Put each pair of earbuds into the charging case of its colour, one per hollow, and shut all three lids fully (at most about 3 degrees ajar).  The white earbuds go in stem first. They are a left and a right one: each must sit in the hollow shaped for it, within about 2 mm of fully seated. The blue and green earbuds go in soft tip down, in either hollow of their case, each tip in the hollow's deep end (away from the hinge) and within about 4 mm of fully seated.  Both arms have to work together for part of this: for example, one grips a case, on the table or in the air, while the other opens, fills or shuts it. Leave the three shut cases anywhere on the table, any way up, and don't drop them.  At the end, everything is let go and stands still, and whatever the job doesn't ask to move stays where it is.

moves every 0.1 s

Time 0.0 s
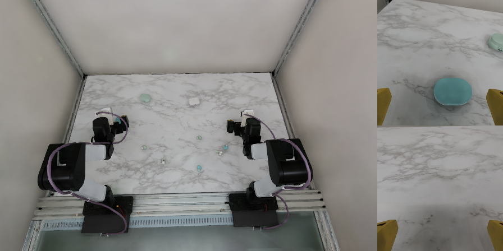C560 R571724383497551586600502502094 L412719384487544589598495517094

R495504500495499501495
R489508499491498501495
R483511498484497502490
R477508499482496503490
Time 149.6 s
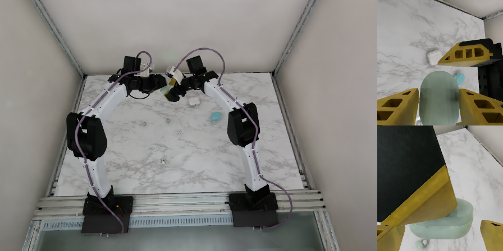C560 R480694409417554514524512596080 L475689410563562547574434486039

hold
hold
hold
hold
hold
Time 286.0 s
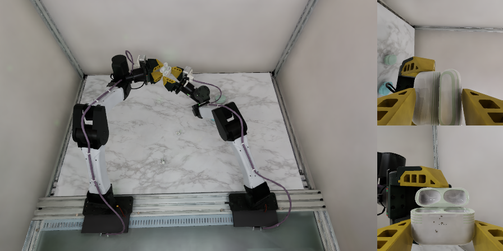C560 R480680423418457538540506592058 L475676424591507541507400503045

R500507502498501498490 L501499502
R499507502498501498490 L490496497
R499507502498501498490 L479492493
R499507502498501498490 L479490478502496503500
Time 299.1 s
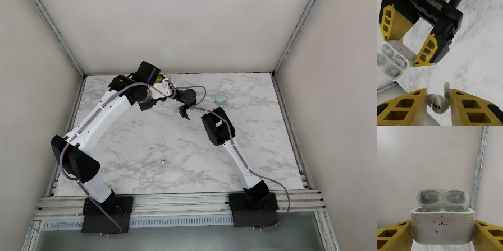C560 R457683407409459503511483598058 L462674383499584554532552421022

R464547467509486494490 L490482502494518508500
R474543476506491495490 L487483503493521508500
R484538486503495496490 L485486504491524508500
R493531495501498497490 L482492505490526507500
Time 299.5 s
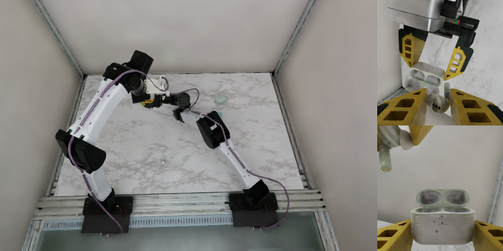C560 R450687400408462491500476597058 L456673387499589545514545412022

R496528500 L481497503489528507500
R497528502 L486504500491524504500
R497528502 L493505498495519502500
R497528502497501498490 L499504497498514500500
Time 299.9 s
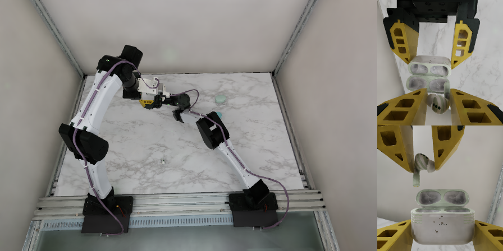C560 R449690400408462490500475597058 L449677389501594535496535406022

R498521502497501498490 L502503498500511499500
R499510501 L502501500501509498500
R499503500 L502499503503507498500
R500502501 L503497505504506497500
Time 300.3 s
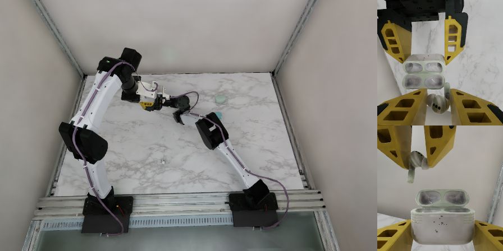C560 R449694400407463491500475597058 L448681389502595530490530405022

R500502501 L503497506504506497500
R500502500 L503496506505505497500
R500502500 L504495506505505497500
R500502501 L505493505505504497500
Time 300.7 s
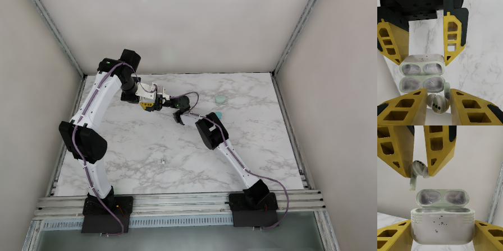C560 R449694400407464491500476597058 L447684389503596529488529405022

L506489504505504497500
L505489504505503497500
L505489503505503497500
L505489503505502497500
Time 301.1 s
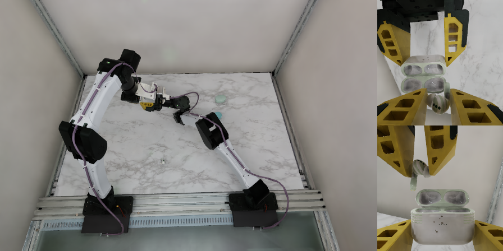C560 R449694400407464491500476597058 L448684390503596529487529405022

L504490503505502497500
L503490501504501498500
L502491499503501499500
L500491498
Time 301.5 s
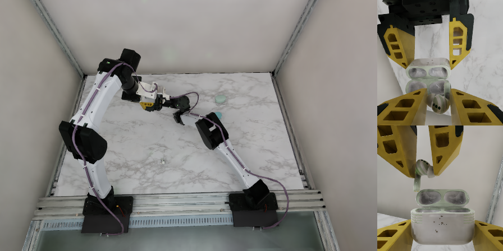C560 R449694400407463492500476597058 L449683391505595531486531406022

L500491498
L500492498
L500495498
L500498499
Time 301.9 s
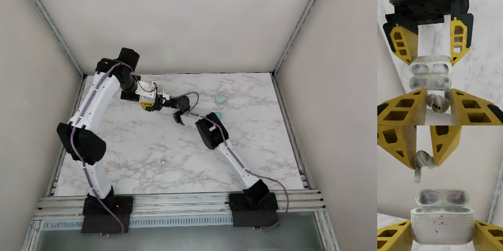C560 R449694400407463492500476597058 L449681390506594533486534407022

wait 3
L500505502
L500509504499500499500
L501514507
L501517508499501499500
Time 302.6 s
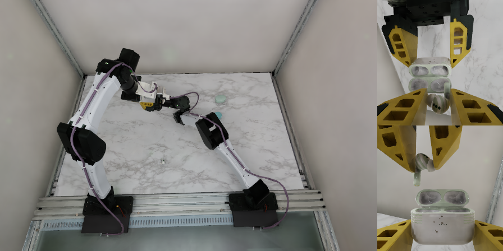C560 R449694400407463492500476597058 L449682391507594533486534407022

L500515508
L499515509
L499515509
L500516508
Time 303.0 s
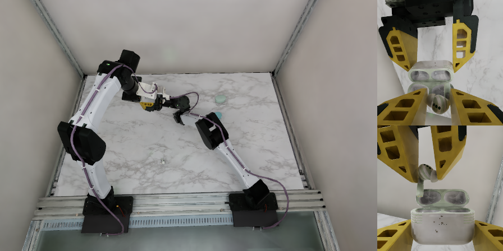C560 R449694400407463492500476597058 L449685392507594533486534407022

L500515507
L500515506
L500516506
L500518506498500499500
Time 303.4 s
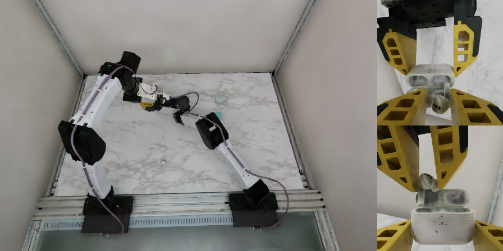C560 R449694400407463492500476597058 L449687393507594533485534407022

L500514505
L499511505
L499510505
L499510504
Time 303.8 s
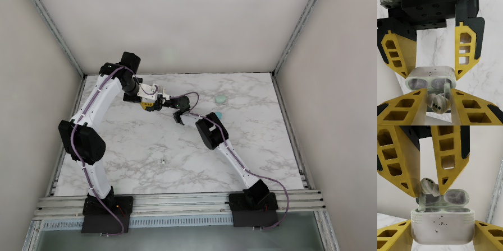C560 R449694400407463492500476597058 L449688393508594534486535407022

L499510503
L499510503
L499510503
L499510502
